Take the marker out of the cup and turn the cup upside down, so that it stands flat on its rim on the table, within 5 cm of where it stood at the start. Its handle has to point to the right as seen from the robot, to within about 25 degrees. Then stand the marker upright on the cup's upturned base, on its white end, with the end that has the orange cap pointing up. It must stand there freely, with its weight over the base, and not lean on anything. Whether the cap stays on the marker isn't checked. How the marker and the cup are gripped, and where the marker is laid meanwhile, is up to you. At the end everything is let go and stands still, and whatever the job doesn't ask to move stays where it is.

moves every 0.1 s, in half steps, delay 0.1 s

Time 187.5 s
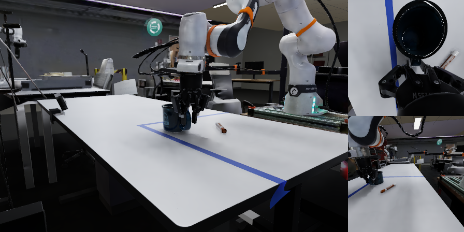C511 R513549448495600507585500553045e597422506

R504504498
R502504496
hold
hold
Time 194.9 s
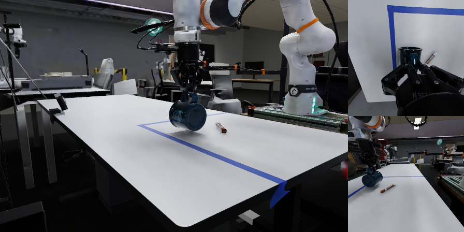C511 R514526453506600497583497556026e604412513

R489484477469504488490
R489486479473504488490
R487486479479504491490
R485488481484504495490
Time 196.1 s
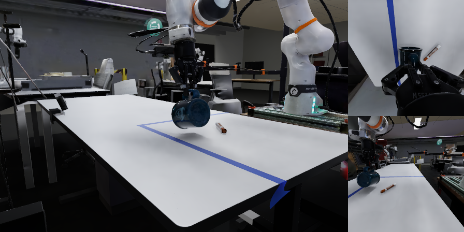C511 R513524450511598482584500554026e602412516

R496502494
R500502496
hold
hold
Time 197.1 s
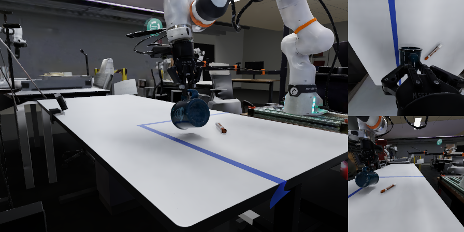C511 R513525449515596478583500556026e599414517

R473528540462496473490
R465528544458498471490
R461526542456498471490
R458526537456500471490
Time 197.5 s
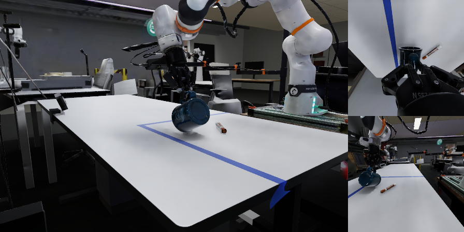C511 R510528457529587461582499558026e592420524

R456526537456500471490
R451536543461500475490
R447548549465500478490
R447564553477502484490
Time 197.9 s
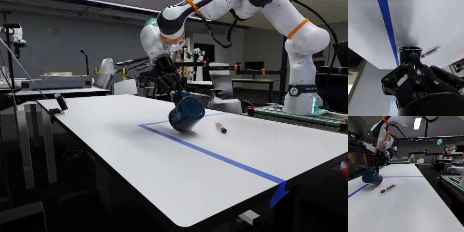C511 R505530464540573445581500558026e583432531

R449574549487502491490
R460572535494502496490
R468572524
R477570519
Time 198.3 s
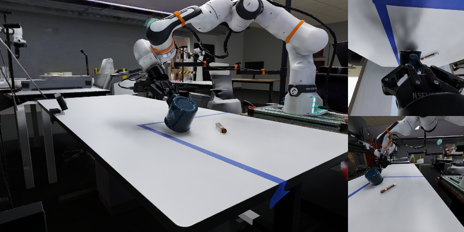C511 R499536471542567439582501557026e578443536

R483570517
R487570519
R491568521
R497558520506498498490
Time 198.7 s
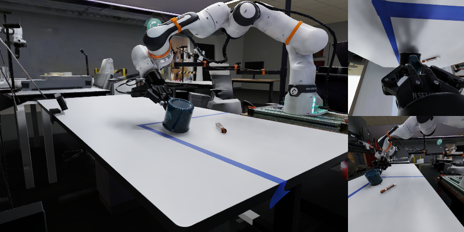C511 R496541472541566437583502556026e576449536

R499556520508496499490
R501554520508496501490
R501554520508496501490
R503554520508496501490
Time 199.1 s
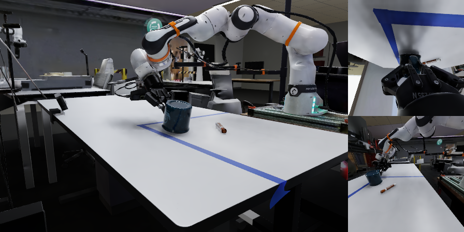C511 R495544473541566437582502556026e575453536

R503554520508498499490
R505548520508498499490
R507544518508496499490
R507538516510496499490
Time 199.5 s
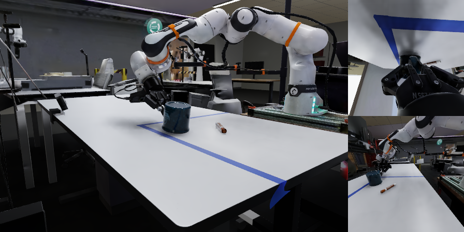C511 R494546473541565437583502556026e574454536

R509536517510496499490
R509536517510496499490
R509534517510496499490
R509532513508498499490
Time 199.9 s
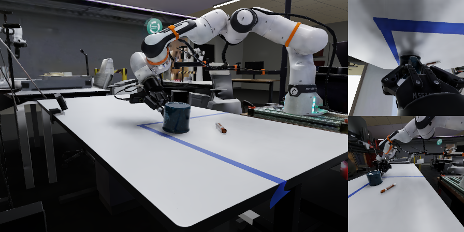C511 R494547474542566438582502557026e574456536

R505524508506498498490
R504514502
R500504500
hold
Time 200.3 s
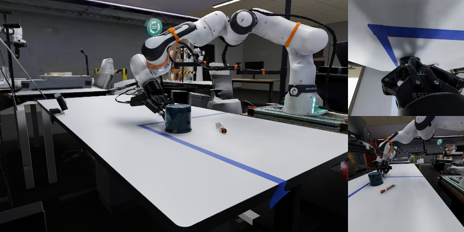C511 R495550475543567440581500558026e574457536

hold
hold
hold
R500502500502502500526
R500502500502502500526
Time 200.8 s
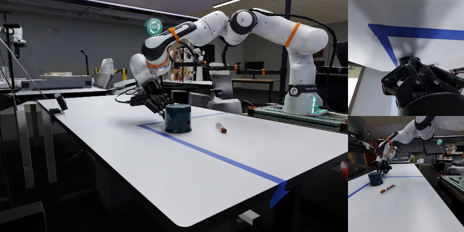C511 R495550475543568440581500558026e574457536

R500502500502502500526
R498500498500502502518
R498496498498502502509
R498496500
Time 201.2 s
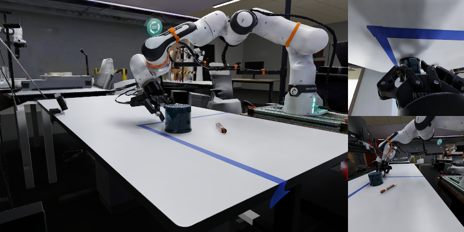C511 R495551475543568441582499558052e574457535

R500494500
R502494500
R502494500
R504494500
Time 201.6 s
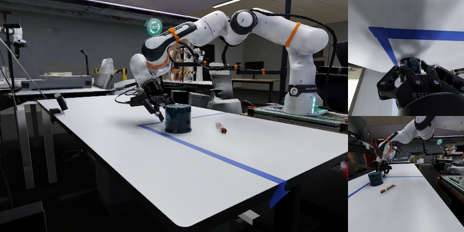C511 R495551475542569441582499557052e574457535

R504492500
R502492500
R484462525508504505500
R469436550520506507500
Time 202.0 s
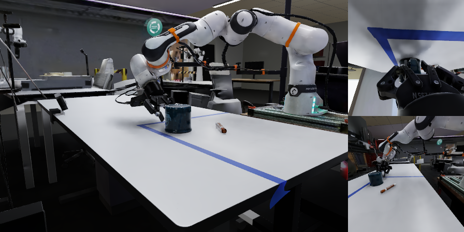C511 R495551476542569440582500557052e574454536

R478424563533510510500
R498424570543512513500
R540442557549514513500
R577458545553514513500
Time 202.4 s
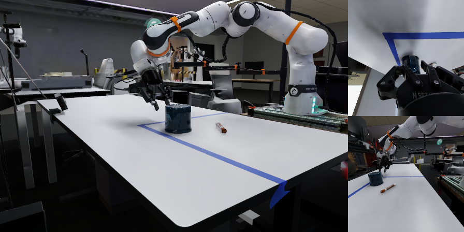C511 R490539484533579448586498551052e579442536

R606472537557514512500
R620476534557516514500
R596482528543512511500
R594478530543512511500
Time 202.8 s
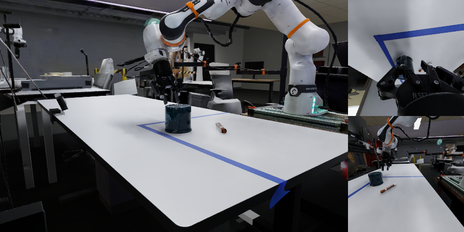C511 R502536487524591466590492543052e590422532

R590474536545514513500
R564480530537512510500
R565480510539512513500
R566482498543514517500
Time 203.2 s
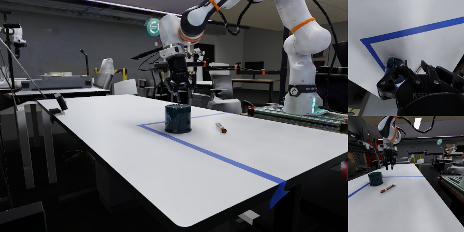C511 R514533491519597482592488536052e602410528

R564494472547514519500
R561500448547514519500
R541500449537512516500
R532504442535512516500
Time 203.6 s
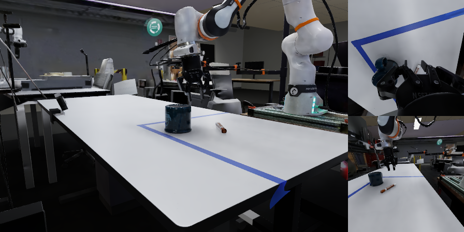C511 R526534485512599503595487528052e610404522

R522506441535514516500
R513508447533514516500
R516510437535514516500
R518512431537514516500
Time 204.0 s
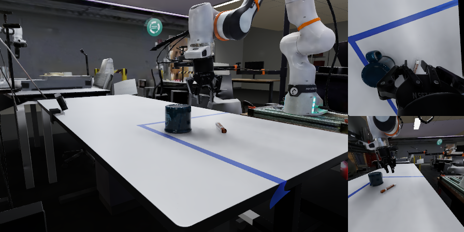C511 R532535476506598517597490521052e613404516

R512514437535512514500
R510516431537514514494
R505516428539514515494
R496514432537514514500
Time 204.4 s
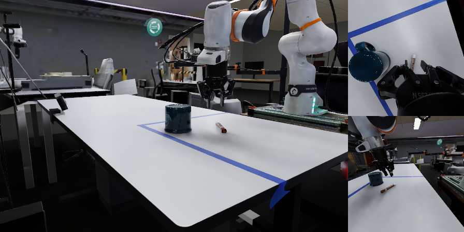C511 R542538466503594534599492513046e614406508

R492514433535512514500
R486512441531510514500
R481510449527510514500
R477508454525508512500
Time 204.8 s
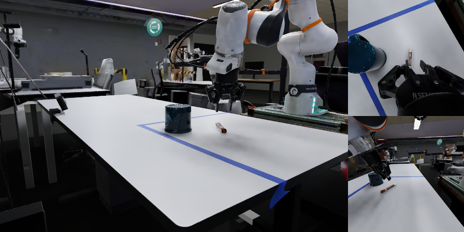C511 R546540460501590545599494509046e613410501

R476506460521508511500
R474504466519506511500
R474502468517506511500
R474500470515504511500
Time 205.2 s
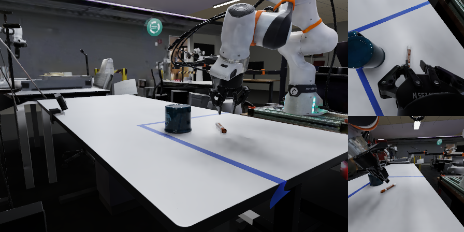C511 R547541456501586550600495506046e612413497

R476500468515504511500
R478500469515504511500
R476500472515504511500
R473500476513504509500
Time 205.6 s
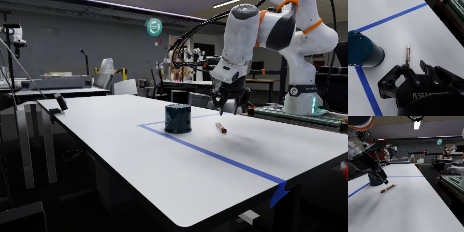C511 R548541454501584554600496505046e612416494

R471498480511502509500
R471498484509502509500
R471496484507502508500
R473496486507502508500
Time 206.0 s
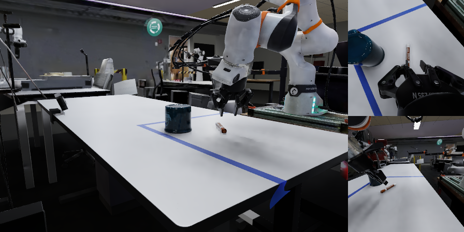C511 R548542454501583555600496504046e611417493

R475496482505502508500
R477494481504500506500
R481492481
R487490487
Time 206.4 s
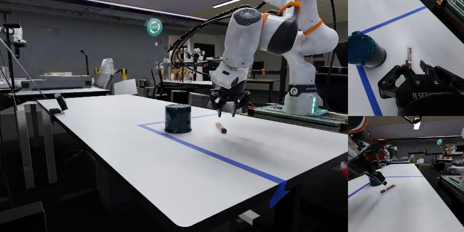C511 R545542453499581558600499504046e611419491

R492492494
R496494500
hold
R504500504
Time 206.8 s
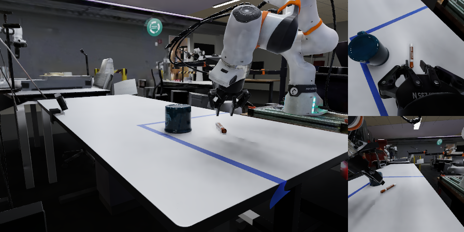C511 R544541451498582558600500503046e611420490

R504500502
R504500502
R504500502
R504500502
R504500502
R504500502
R504500502
R505524518498500500492
R502542530498500500492
R500552536498500500494
R494554534
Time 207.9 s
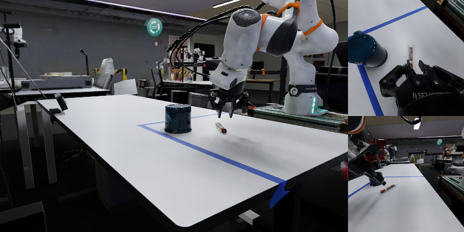C511 R545545456499581559600498504037e610420490

R492548526
R491542517
R491534511496500504500
R491528509496500504500
